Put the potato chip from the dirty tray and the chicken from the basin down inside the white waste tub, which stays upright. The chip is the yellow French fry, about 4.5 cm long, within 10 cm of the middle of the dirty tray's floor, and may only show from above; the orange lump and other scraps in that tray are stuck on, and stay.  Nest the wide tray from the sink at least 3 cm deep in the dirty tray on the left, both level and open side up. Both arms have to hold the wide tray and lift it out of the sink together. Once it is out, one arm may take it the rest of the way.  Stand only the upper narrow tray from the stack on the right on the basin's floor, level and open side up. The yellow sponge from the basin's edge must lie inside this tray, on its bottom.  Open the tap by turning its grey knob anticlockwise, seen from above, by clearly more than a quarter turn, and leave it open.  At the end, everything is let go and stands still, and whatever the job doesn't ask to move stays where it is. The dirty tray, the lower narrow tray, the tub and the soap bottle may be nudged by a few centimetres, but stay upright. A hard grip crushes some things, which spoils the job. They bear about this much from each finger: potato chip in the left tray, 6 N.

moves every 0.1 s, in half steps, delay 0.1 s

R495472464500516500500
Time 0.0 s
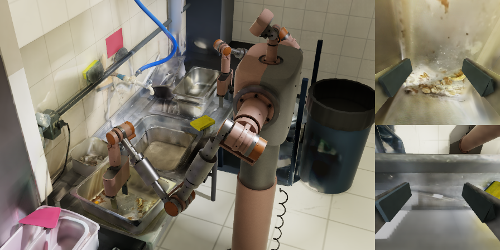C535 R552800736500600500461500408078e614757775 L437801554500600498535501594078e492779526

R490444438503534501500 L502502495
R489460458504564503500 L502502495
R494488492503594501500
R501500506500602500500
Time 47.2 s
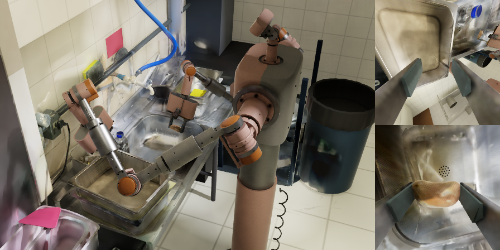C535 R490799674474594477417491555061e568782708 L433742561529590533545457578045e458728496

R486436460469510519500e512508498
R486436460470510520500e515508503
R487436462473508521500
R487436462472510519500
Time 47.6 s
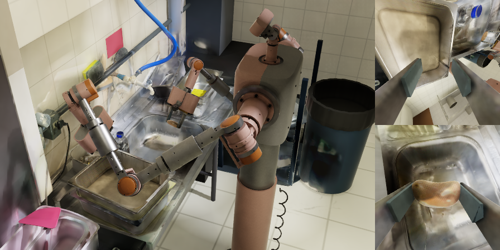C535 R486785664459582459422492563061e572784705 L433742561529590533545457578045e458728496

R487436462469510519500
R487436462469508519500e522512495
R487436462472510519500e523512501
R488436459473508521500
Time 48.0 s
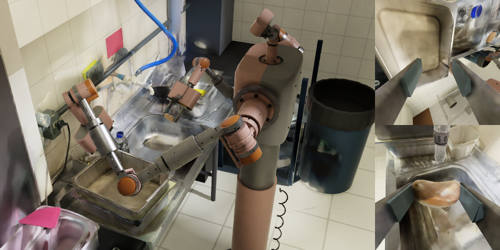C535 R483771656445564446428497570061e576786701 L433742561529590533545457578045e458728496

R488438461472508519500
R495464478482506509500e516508496
R501490493e504502516
hold
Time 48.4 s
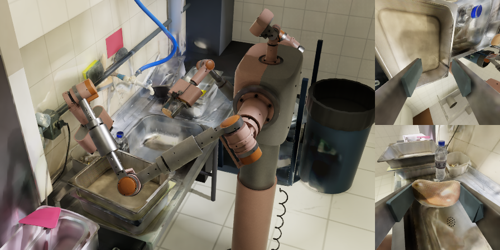C535 R482761649437549440432501573061e580788698 L433742561529590533545457578045e458728496

hold
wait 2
L502506521502502499500e498506513
L513524577505506497500e493520547
L536542646509512495500e493534590
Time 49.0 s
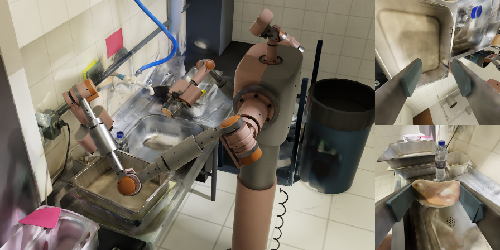C535 R482761650437550440432501573061e580788699 L433743565529590533546457577045e458729500

L564550704512516493500e495544627
L596548739514520493500e506546653
L626538748517522493500e519544666
L647522737520522494500e533536661
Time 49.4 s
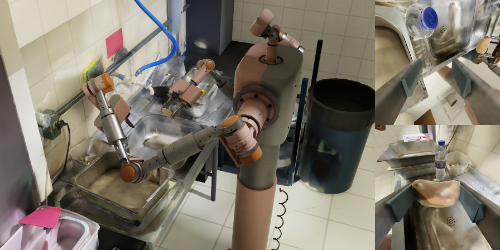C535 R482761650437549440432501573061e580788699 L448752607537585538552447568045e458737524

L650506704518522495500e540526644
L630496653514518497500e539514613
L587492592508510498500e526506567
L536496535e511502526
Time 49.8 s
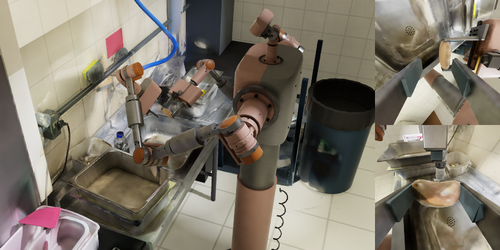C535 R482761650437549440432501573061e580788699 L474754643545579541558439554045e464742550

L506500508
hold
hold
hold
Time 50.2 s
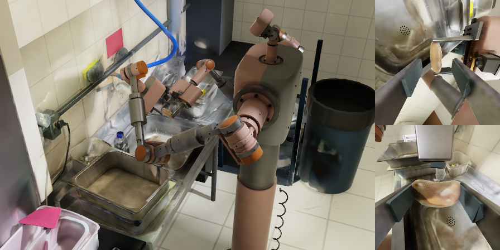C535 R482761650437549440432501573061e580788699 L478754648546579541559439553045e466742554

hold
L506508503
L512518510
R500502500e499498532 L513522511
Re496498540 L512520510e493498486
L512520510e489494483
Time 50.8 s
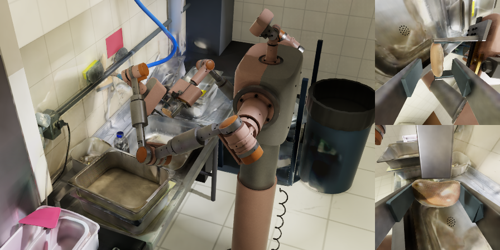C535 R481761650436549441432502574061e580788702 L479756649545579542558438553045e467744554

L512524510
L513522511
Re496496536 L512520510
Re497496533 L507512505502500499468e495498491
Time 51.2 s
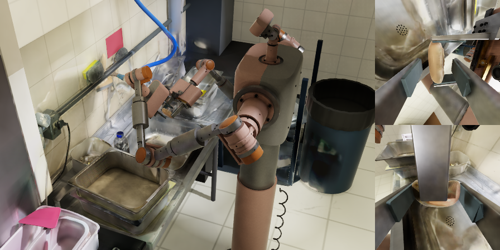C535 R481762650436550441432501574061e580788704 L482761651545579542558438553045e466744552

L503504501502500499468e492494489
L499500498500500500487
L500500500500500500495
L502500499500500500495
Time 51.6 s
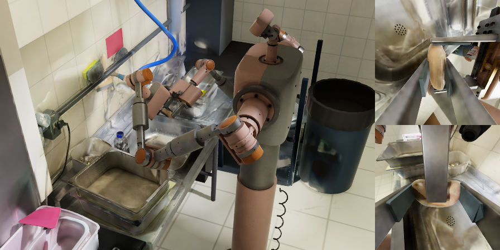C535 R482762650437550441432501573061e580788707 L483763652546578542558438553019e466744551

L500500500500500500495
R500498500500500500517 L500500500500500500505
R500498500500500500517
R500500500500500500505
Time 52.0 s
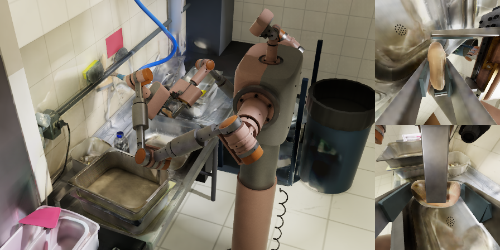C535 R481761650436550441432501573075e579788707 L483763652545578542558438553019e466744551

hold
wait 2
R505476504 L484472486
R510454511 L466442470
R511442512 L459430465
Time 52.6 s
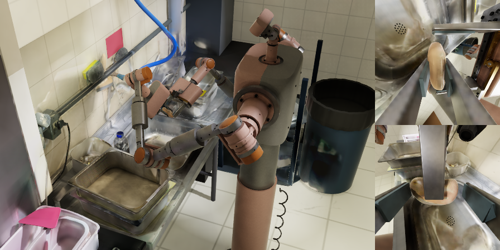C535 R482759651437550441432501574078e577787708 L482759650546578542558438552019e465742551

R511440512 L459432465
R505464509e474482523 L475460479
R501488502e491492518 L491488496
hold
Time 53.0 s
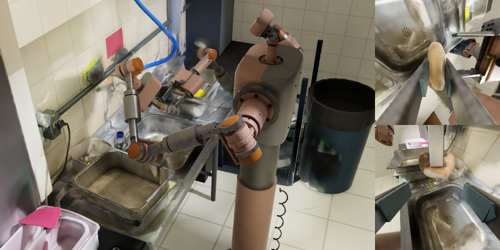C535 R484749652436549441432501574078e571783710 L475748645545578543558438552019e461735548

hold
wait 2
L489504501498498501500e501498502
L457516504494488505500e501498502
L417532505489474510500e501500502
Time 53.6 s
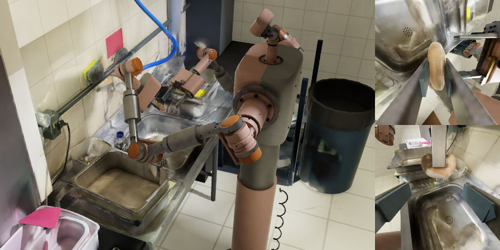C535 R484749652437549440432501573078e571783711 L473749645544579542557439555019e461735548

L383548501485462515500e501504502
L358556489481456519500e502504504
L343562472478452523500e503504505
L338562454475450522500e502504504
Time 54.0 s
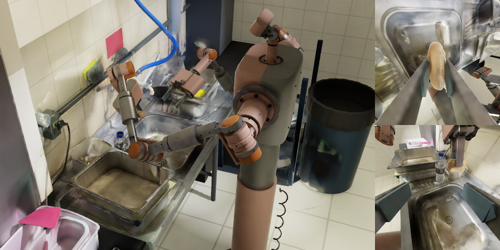C535 R484749652437549440432501573078e571783711 L447760643521589541545454576019e461735549

L343558438475450522500e503502505
L355552427474452523500e503504505
L375544421474458520500e503502505
L401534428479466516500e502502504
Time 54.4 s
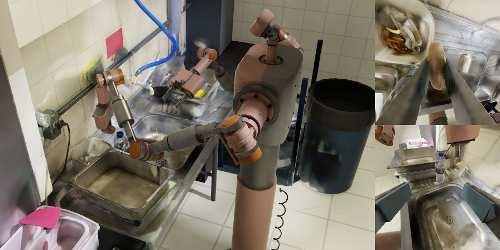C535 R484749652437549440432501573078e571783711 L414771630493596526520476595019e462735550

L429524442484474513500e502502504
L461514464489486508500e501502502
L485504485495494503500e501500502
L496500497
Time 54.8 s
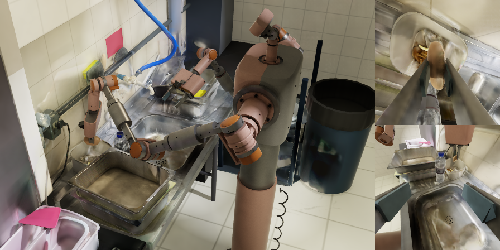C535 R484749652437549440432501573078e571783711 L401776619482597514506487599019e462736551

hold
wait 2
L500512500
L500524500
L500528500
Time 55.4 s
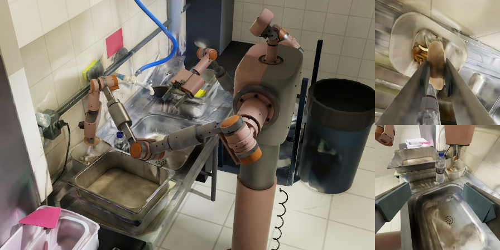C535 R484749652437549440432501573078e571783711 L401777620482597514505487599019e462736551

L500530500
L500530500
L500530500
L500526500e497506486
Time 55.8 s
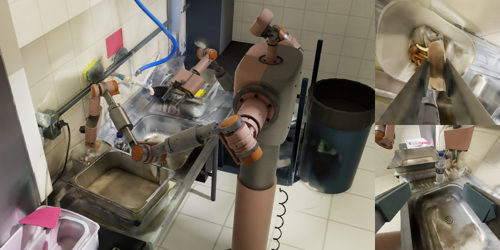C535 R484749652437549440432501573078e571783711 L401783620482597514505486599019e463739550

L500526500e496504484
L499528498
L500528500500502500500
L502530499
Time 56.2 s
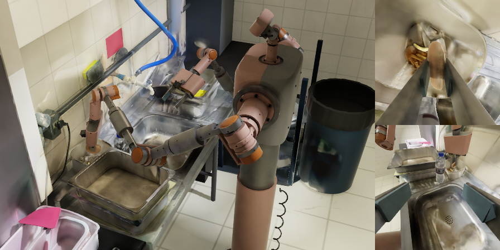C535 R484749652437549440432501573078e571783711 L401788621482597514505486599018e463741549

L502528499
L500530500
L500526500
L500514500500500500520
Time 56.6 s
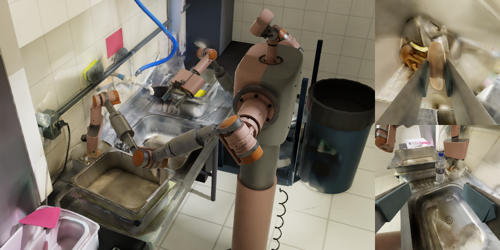C535 R484749652437549440432501573078e571783711 L401794620482597515506486599018e464743548

L500504500500500500520e495498491
L500500500500500500506e495496491
hold
hold
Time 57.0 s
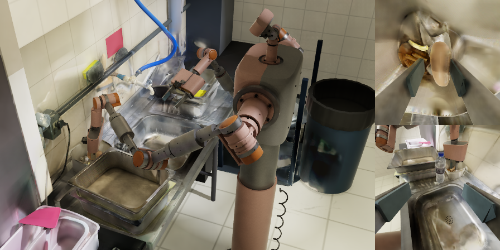C535 R484749652437549440432501573078e571783711 L402796620482597514506487599038e464743547

hold
L500460500
L500420500
L501398493503500501522
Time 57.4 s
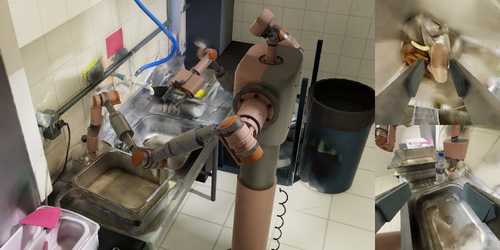C535 R484749652437549440432501573078e571783711 L402791620482597514506487599038e463741547

L504394482503500501522
L508396464501500502505
L512400453
L505442470
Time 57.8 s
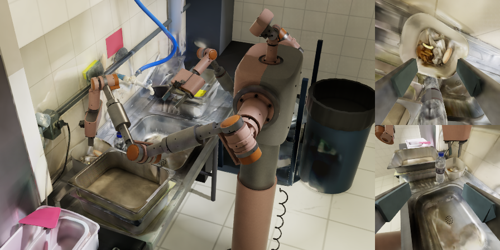C535 R484749652437549440432501573078e571783711 L403770615482597514506486599060e460734545

L501484493
L500500500
hold
hold
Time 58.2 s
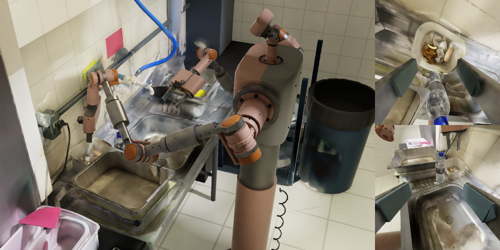C535 R484749652437549440432501573078e571783711 L403764612481597515506486599060e458732543

hold
R501506511e511504508
R506518542494506501500e543518527
R516536582488514502500e590532550
R531550619486520503500e634538570
R549556644487526505500e672530581
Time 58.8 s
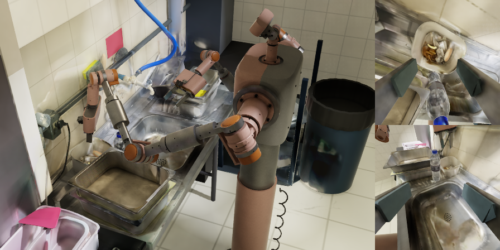C535 R486754664432545442437504577078e584786719 L403764612481597515506486599060e458732543

R571554657489528506500e699510590
R590542654494526505500e713482591
R599526640500524504500e708452590
R600508617505518506500e690426583
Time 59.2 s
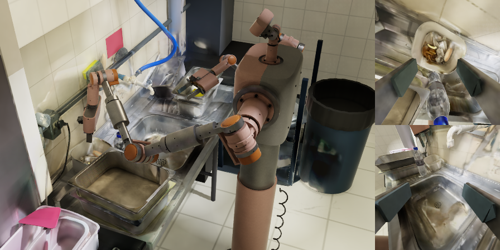C535 R501762695420537453452508588078e623787737 L403764612481597515506486599060e458732543

R592492589507512505500e664410572
R576484562505508502500e626408560
R554484537505504502500e588420547
R531490520e551448528
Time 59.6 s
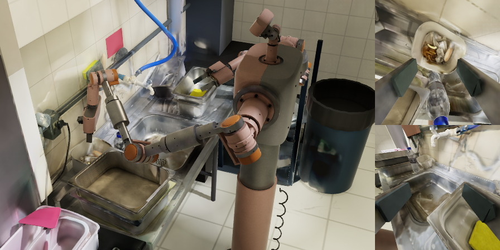C535 R517760711415535461459503591078e652772750 L403764612481597515506486599060e458732543

R513496507e519480510
R504500503
hold
hold
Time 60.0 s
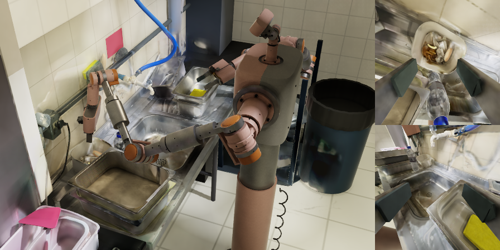C535 R521759713415536462460501592078e659765754 L403764612481597515506486599060e458732543

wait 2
R505504509504502498500e506492503
R519520533512502493500e525470514
R538538564525504487500e546436528
R555548591534504480500e559402544
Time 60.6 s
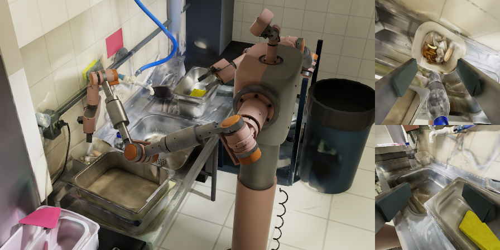C535 R522760716415538464460498592078e661763754 L403764612481597515506486599060e458732543

R567550605543500475500e557370553
R570542608549494472500e544346563
R566530599554486469500e519328567
R553516583554478469500e487322570
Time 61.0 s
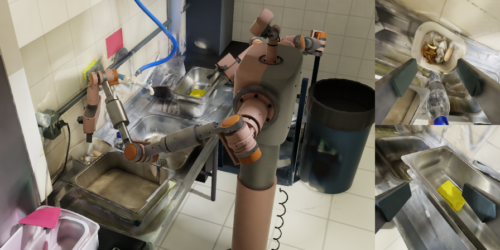C535 R537771739425563481456475586078e672734767 L403764612481597515506486599060e458732543

R534508561549468469500e456328566
R514504535544462472500e426344561
R497504511540460477500e407366551
R486508487530460480500e396396543
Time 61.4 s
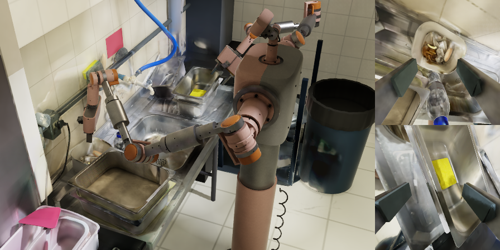C535 R542772750443582491432459561078e663701779 L403764612481597515506486599060e458732543

R482510475523464483500e401424532
R484510474514472488500e419450522
R490508481508482494500e450474513
R495504491504494498500e480492504
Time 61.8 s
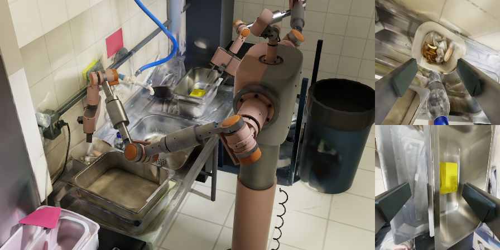C535 R540774746453588492416459536078e646686786 L403764612481597515506486599060e458732543

hold
hold
hold
hold
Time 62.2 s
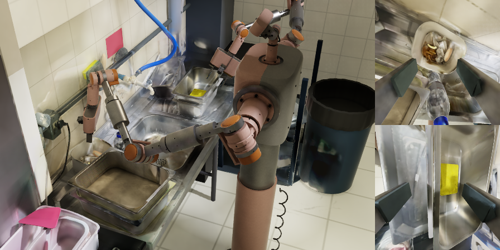C535 R539774745454588492415459534078e644685786 L403764612481597515506486599060e458732543

R496510500499500498460
R488520499499500498460
R486526499500500500476
R489524497500500500492
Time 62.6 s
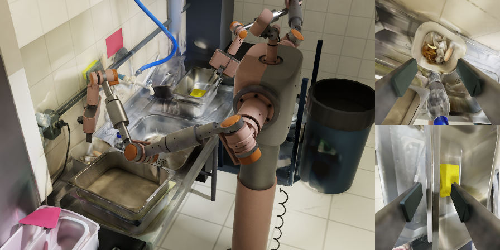C535 R537777745454588492415459535040e641684787 L403764612481597515506486599060e458732543

R490524498
R487526498
R489528497
R490524498
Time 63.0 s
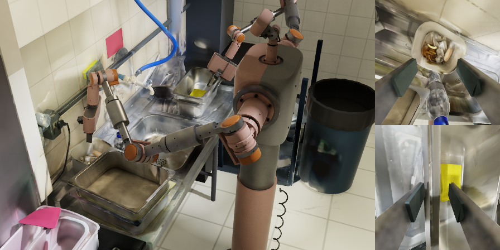C535 R535782745454588492416459535035e635682788 L403764612481597515506486599060e458732543

R495512498500498500465e479488500
R500504500500500500465e490490498
R501502502500500500485
R500500500500500500488
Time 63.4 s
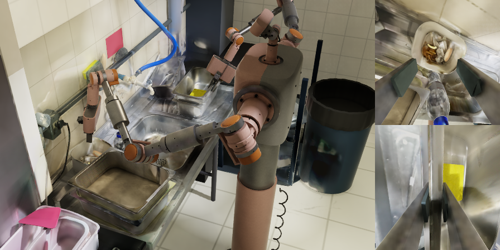C535 R534784744454589492415459534013e631680788 L403764612481597515506486599060e458732543

R500500500500500500488
R500500500500500500488
R498488501503500505490
R496474502507500512490
R496452500507498512490
R494434501504498512490
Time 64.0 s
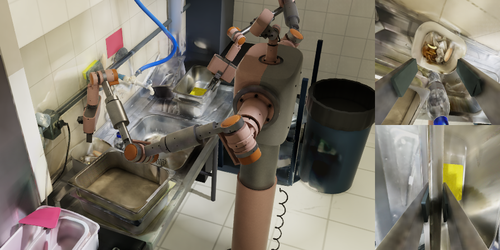C535 R535782745451587494417456534013e634681788 L403764612481597515506486599060e458732543

R492416497502500508490
R490402494
R478410466500488504490
R469424442500478504490
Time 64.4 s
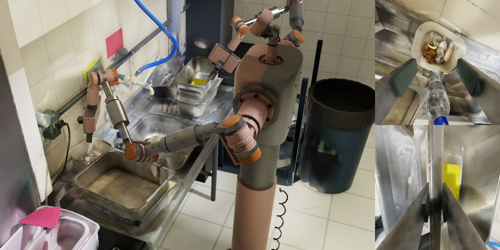C535 R534765743448586494418453533013e641680786 L403764612481597515506486599060e458732543

R473432431501476502490e452446496
R476434429501476502490e453444493
R486460460501486502490
R493486488
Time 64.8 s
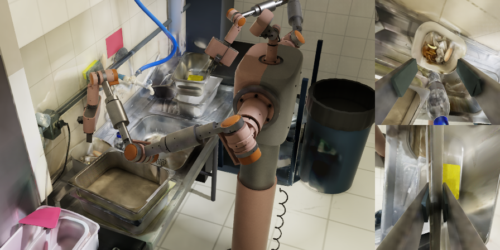C535 R530753730450585486414453520013e634673786 L403764612481597515506486599060e458732543

R497496499
R496496500
R497496499
R497496499
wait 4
R498500496e491496500
R493500483504500495490e463482499
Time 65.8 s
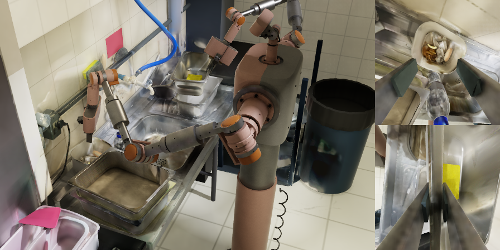C535 R529752729449585485414452519013e632671785 L403764612481597515506486599060e458732543

R489502465506500490490e424466497
R482504444509496486490e391458490
R479508421508494485490e362460482
R478510398509492486490e342468470
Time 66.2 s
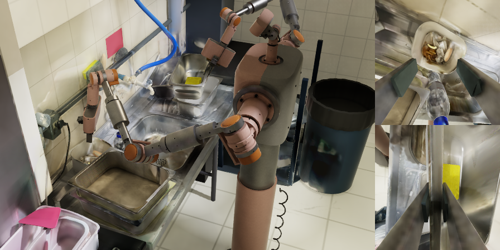C535 R527752723455588489412457519013e620666785 L403764612481597515506486599060e458732543

R482514380505492488490e334482459
R490516370502492490490e338498450
R499516369500492491490e350512443
R506514379496492493490e374520444
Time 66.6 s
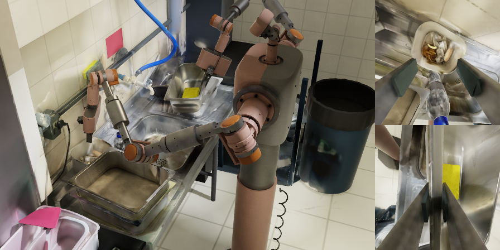C535 R523754697464593490407465515013e585662776 L403764612481597515506486599060e458732543

R510510402495494494490e406520455
R510506441498494496490e443514469
R504502478e477506487
hold
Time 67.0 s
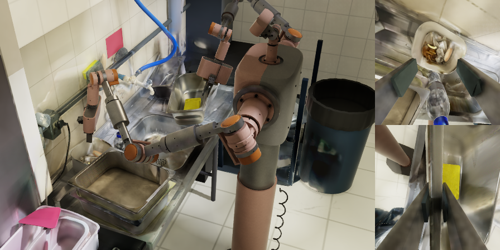C535 R524756680467593486406469511013e567665767 L403764612481597515506486599060e458732543

hold
hold
hold
R496504500e496506500
R478510493499500503490e484522499
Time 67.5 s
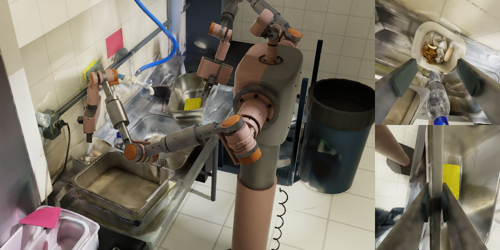C535 R524756680467594487406469511013e565666767 L403764612481597515506486599060e458732543

R456520485497498506490e470544498
R436532477496498509490e457566496
R423544470496500509490e447588489
R413554464494500510490e444608484
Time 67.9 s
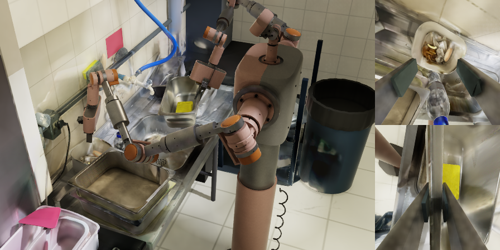C535 R513761677462591485408463512013e560676767 L403764612481597515506486599060e458732543

R407566461493502513490e447626481
R408580463493506513490e454640472
R413590464494510510490e464650465
R421600467495512507490e476656458
